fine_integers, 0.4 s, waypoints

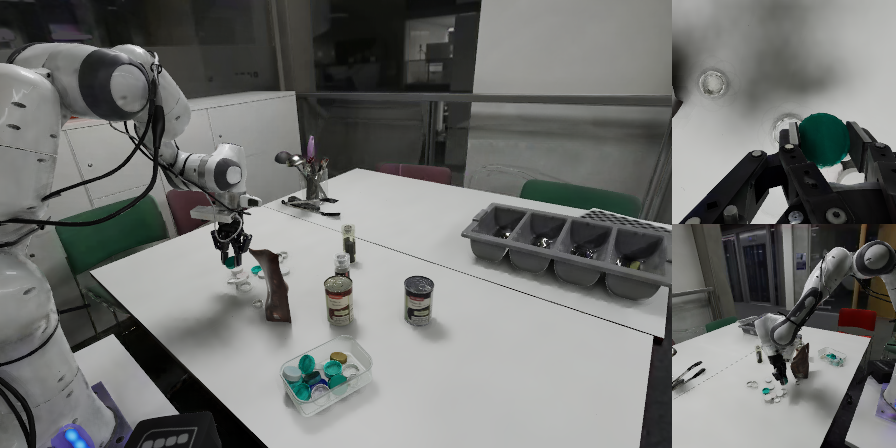R 488 222 101, -24 -8 -97, -34 94 1, 40. Camera 30 -659 636, 66 63 -42, 67 -74 -6
48764,22204,10064,4978,-28455,564,3980

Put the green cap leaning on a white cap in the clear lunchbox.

41590,21440,12141,3645,-28732,531,0
